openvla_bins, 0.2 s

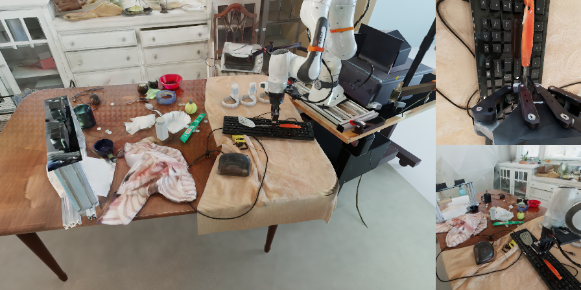R 272 -102 1347, 1 87 49, -9 49 -87, 5. Camera 877, 1 -74 -67

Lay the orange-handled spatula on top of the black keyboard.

128 131 130 128 128 128 0
